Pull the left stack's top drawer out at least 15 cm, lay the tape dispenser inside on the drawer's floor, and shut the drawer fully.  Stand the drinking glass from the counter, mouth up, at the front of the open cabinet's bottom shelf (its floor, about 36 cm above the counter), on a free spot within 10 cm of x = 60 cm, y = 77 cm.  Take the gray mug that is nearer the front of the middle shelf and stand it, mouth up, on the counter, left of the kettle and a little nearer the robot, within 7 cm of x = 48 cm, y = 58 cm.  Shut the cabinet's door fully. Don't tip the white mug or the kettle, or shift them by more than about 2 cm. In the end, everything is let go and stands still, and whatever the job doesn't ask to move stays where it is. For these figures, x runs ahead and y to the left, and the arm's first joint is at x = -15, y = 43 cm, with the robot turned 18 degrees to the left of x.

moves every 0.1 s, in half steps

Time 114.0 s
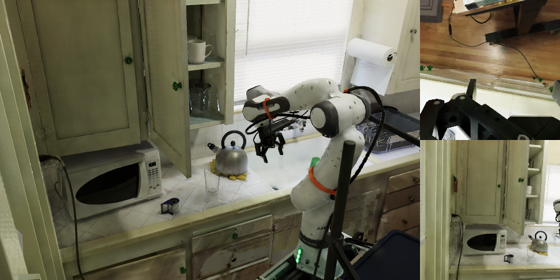C526 R575719644531593482416517448089e611624555

R485526495506500500500
R470550489513500500500
R455574484516500502500
R462564482515500499500
R462568482517500500500
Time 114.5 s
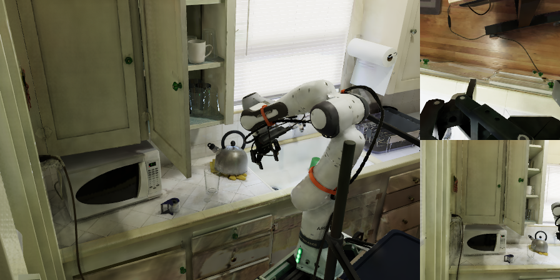C526 R570728642530595488417520448089e610624555

R461570484519500500500
R458578485521500501500
R469562487517500500500
R469566487520500498500
R464568487522500499500
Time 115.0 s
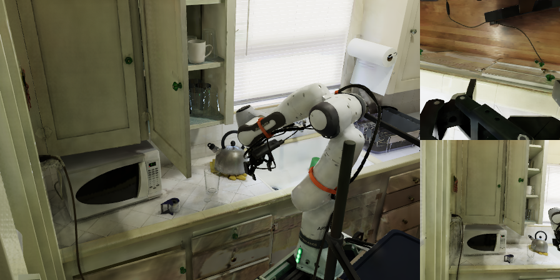C526 R562740640529596497417524450089e608624556

R458576487523500500500
R469562487517500500500
R467566486517500500500
R463568489519502500500
R457578489521500501500
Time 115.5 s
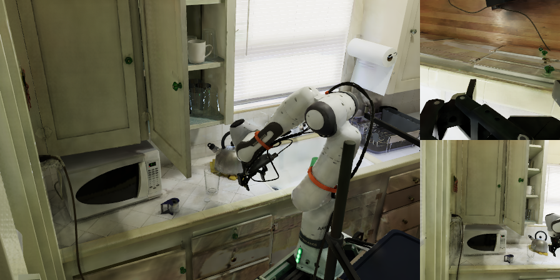C526 R555751637529595507417529452089e605623558

R466564488517500500500
R463568485517500500500
R460570488518500502500
R454578486520500503500
R464564487515502501500
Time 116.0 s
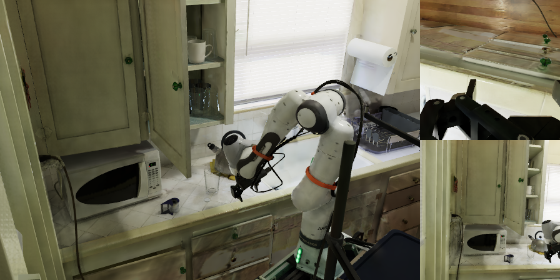C526 R547764634528594519418534455089e597624566

R462568487515502501500
R457570489516502502500
R450578491518500502500
R458564492514500503500
R454570492512502502500
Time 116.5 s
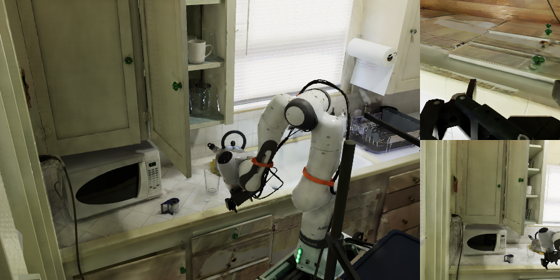C526 R541776631528592529418539457089e587627575

R451574494514502503500
R445582493518502504500
R454568492512502502500
R460576494509502503500
R463582502509502503500
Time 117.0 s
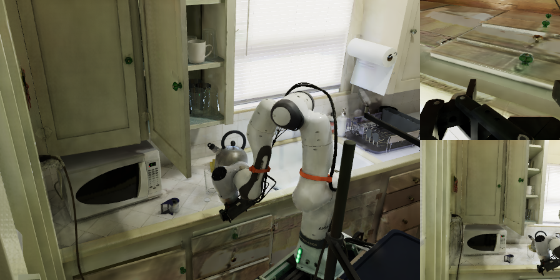C526 R534789629527589536418541460089e577632586

R468586508510500501500
R476572508508502501500
R483568511
R488558515
R491552518
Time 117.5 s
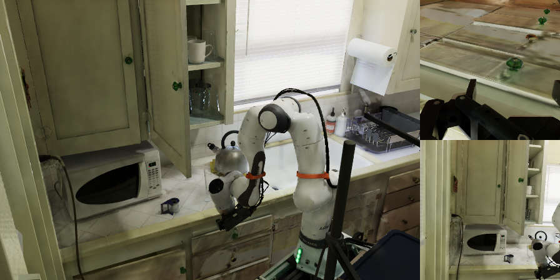C526 R531801629527588538417542462089e567640594

R494546517
R495538515
R495532513
R494526511
R495524509
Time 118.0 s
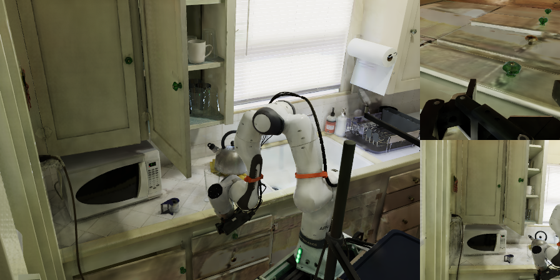C526 R530807630527588539418542462089e563645598

R495522509
R497522509
R497518508
R497512508
R498508506
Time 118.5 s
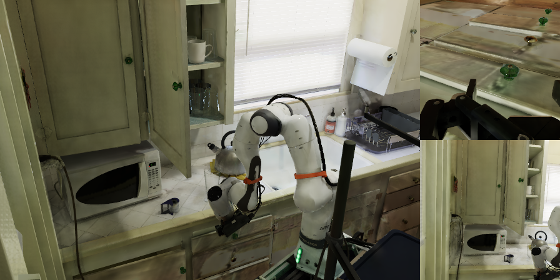C526 R530810631528588539418542462089e561648600

R498504506
R498502506
R498500506
R499500504
hold
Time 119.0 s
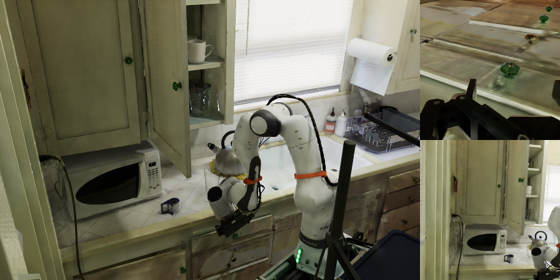C526 R530810632527588540417542463089e561648600

hold
hold
hold
R505526510502500501474
R512550521502498501474
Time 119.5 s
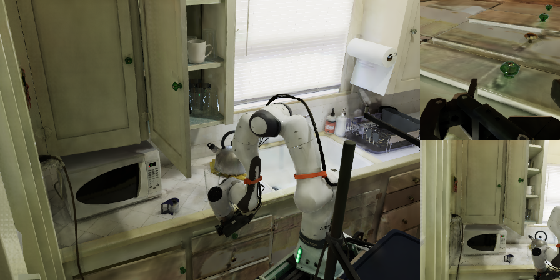C526 R530811632526588541417542463081e560649600

R517574529500500500477
R518588534498500499487
R513580530498502499487
R508566524498502499489
R503548516498500499480
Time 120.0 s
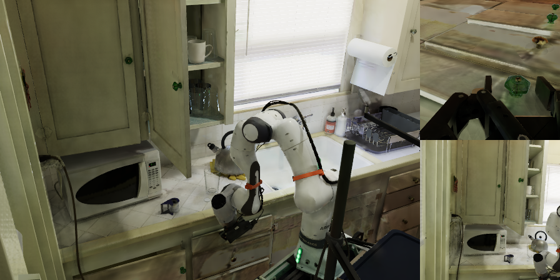C526 R534824638527587540418543463053e556658606

R498532512500500500487
R497520508499500502488
R498512506499500502495
R499506504499500502489
R499504504500500500494
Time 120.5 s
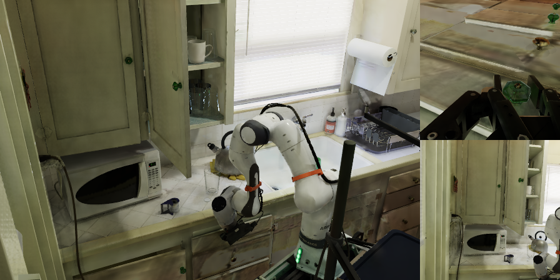C526 R534827639527588540418542462035e554661608

R499504502500500500486
R503502503500502500490
R512502483500502500468
R521502463500502500468
R533502435500502500468
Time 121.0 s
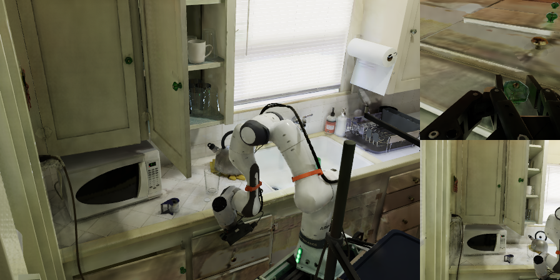C526 R534827638525588541417542462033e554661608

R545502408
R549502403
R554502389
R556502384
R555502386
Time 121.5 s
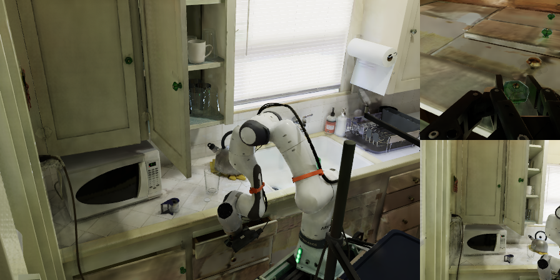C526 R540827626525588542417541463033e552659604

R558502383
R559502381
R555502386
R544502411
R539502420
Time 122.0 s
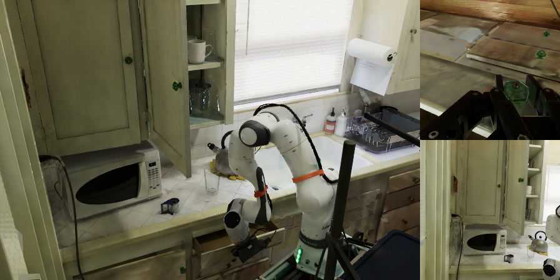C526 R547827610525588541417541463033e550658600

R534502433
R532502439
R529502442
R527502446
R523502457
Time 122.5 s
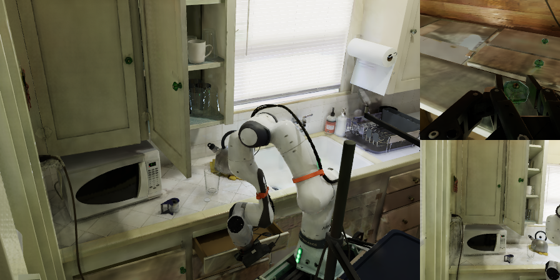C526 R550827603526588541417541463033e549658598

R520502460
R519502464
R519502464
R520502462
R520502460
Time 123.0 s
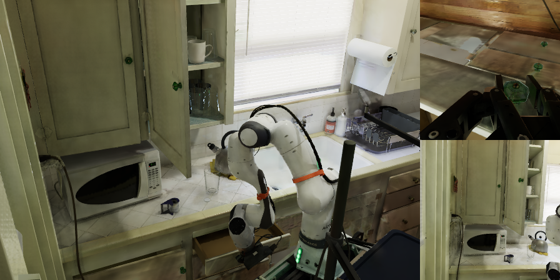C526 R551827601526588541417541463033e548658597

R519502464
R518502468
R516502474
R514502477
R512502479499500497540
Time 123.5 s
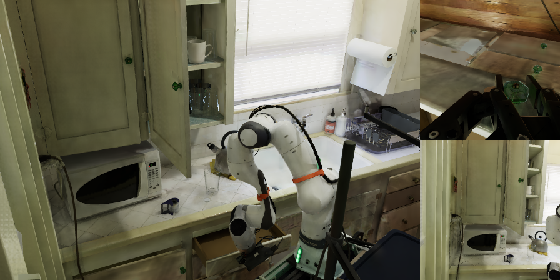C526 R552827599526588540417541463033e548658596

R511502481499500497540
R511502481499500497540
R507500492501500498533
R503494503503500499524
R499492510504500499515
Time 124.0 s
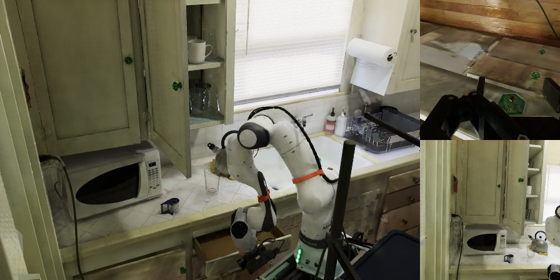C526 R554828595526588540418542462074e547659596

R499492510503500499505
R499492508
R498494506
R499494504
R497494503
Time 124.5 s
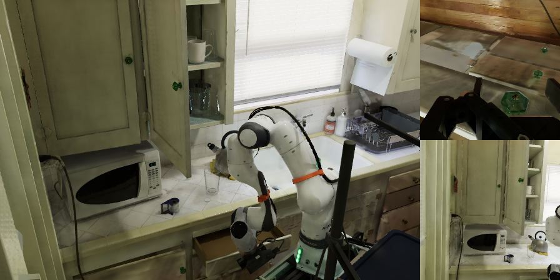C526 R554828596527588540417542463077e547659597

R497494501
R497494501
hold
hold
hold
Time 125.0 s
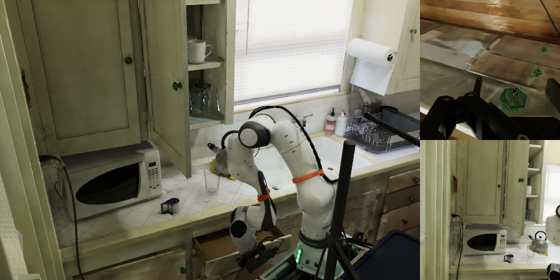C526 R553827596527587540418543463077e548658596

hold
hold
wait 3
R488458481
R473416461
R455380459499496502500
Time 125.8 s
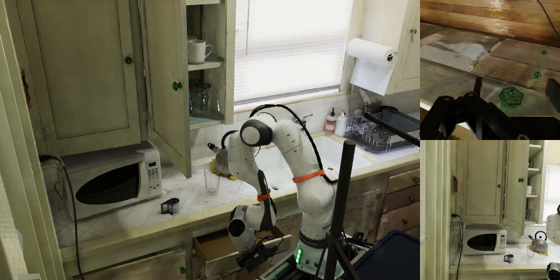C526 R552823593529588539418543463077e551654594

R444356468501492504500
R432354506500484506500
R425358539497476508500
R416368564495472509500
R410376575491470507500
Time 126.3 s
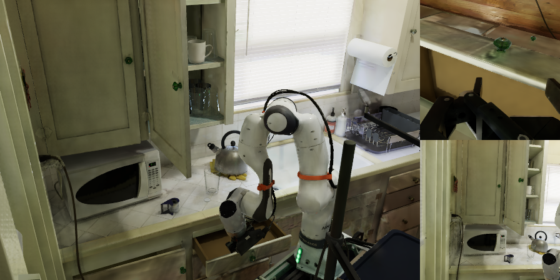C526 R539801593524588541421542455077e566636582

R406380575488468509500
R401384571488466509500
R398386568488466511500
R392390566490464511500
R391400563490462511500
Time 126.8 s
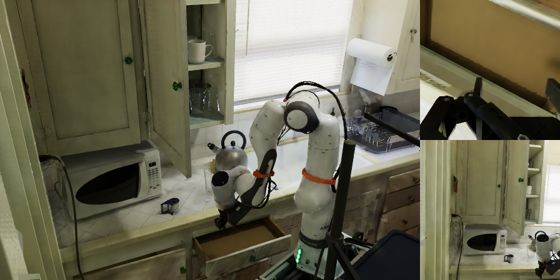C526 R522778609513592538432536436077e583627571

R389410563488460511500
R395428558488460511500
R397442557488462511500
R416462547488468509500
R416472545488466509500
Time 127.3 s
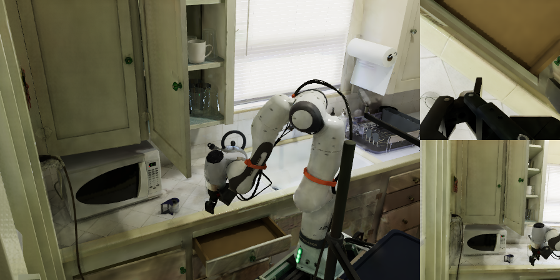C526 R507765618502594534448530420076e587626569

R409480547487460508500
R424490537488470509500
R418498541487466508500
R409506542484460509500
R398508549483452511500
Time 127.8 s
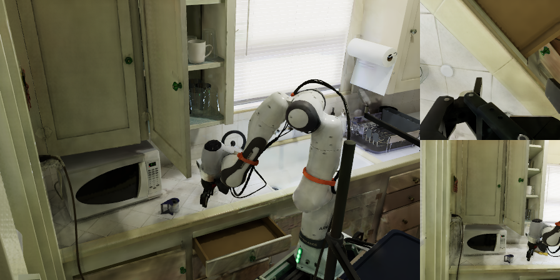C526 R496761624492596526467522408076e586626572

R392508555483450511500
R388510558483448511500
R385510557481448510500
R381510556481446510500
R381510556481446510500
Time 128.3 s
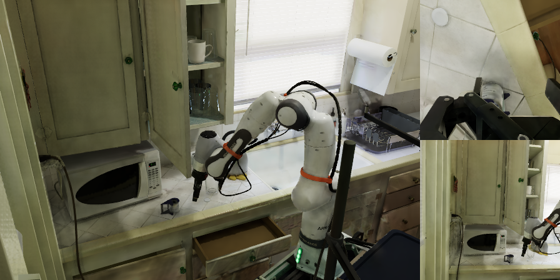C526 R481760632481597512499512401076e580630582

R411512543485462507500
R417512539485466505500
R424512535485468505500
R425508533487470506500
R439508528490480505500
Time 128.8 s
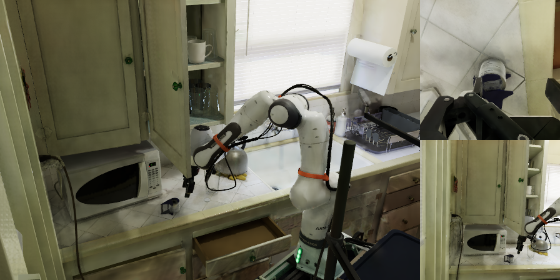C526 R470759638476597501521506402076e575635592

R446510528490482505500
R452512523490484503500
R455510525490486503500
R458510523490488503500
R460510522490490503500
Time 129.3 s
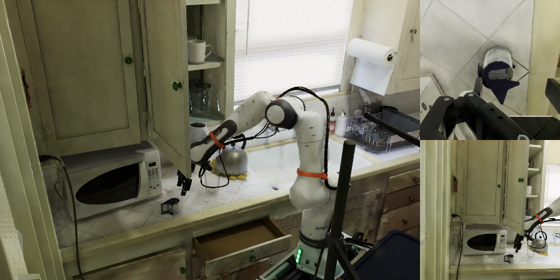C526 R465759640475597496531504405076e574639598

R462510523490490503500
R465510522490490503500
R465510522492490504500
R472512520493494502500
R477512517493498502500
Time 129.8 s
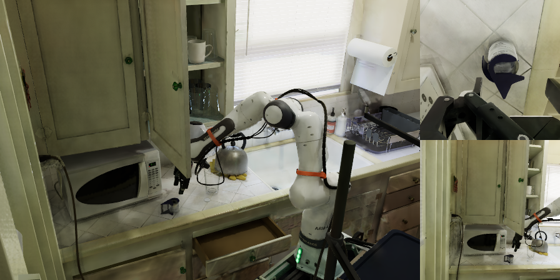C526 R462759642475596492537502407076e573641601

R480512514
R483512513
R485512512
R487512512
R490510511
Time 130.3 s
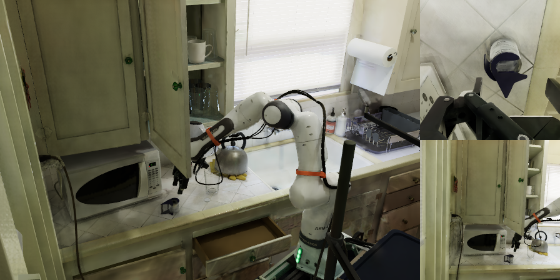C526 R460760643475596490538500407076e572643603

R491508507
R494504504
hold
hold
R503498499
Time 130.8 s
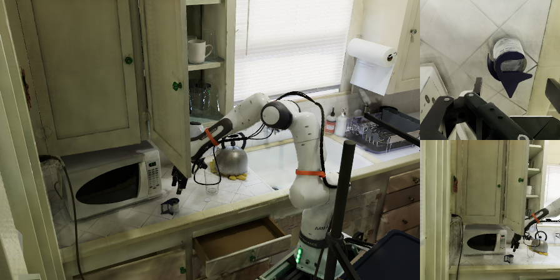C526 R459761643474596489537499407076e571644605

R504498499
R506498500
R506498500
R506498500
R506498500
R506498500
R506498500
R506498500
R506500500
R506500500
R504500499
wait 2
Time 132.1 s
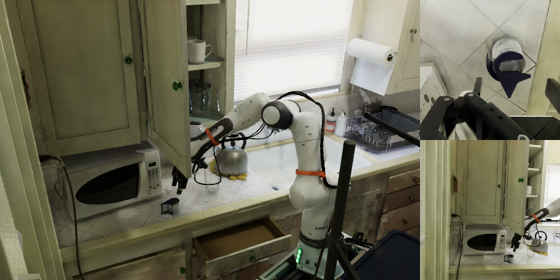C526 R459760643474596489537499407076e571644604

hold
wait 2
R497532501503492499500
R494562498503484497500
R487586495501484496500
R474600491500488500500
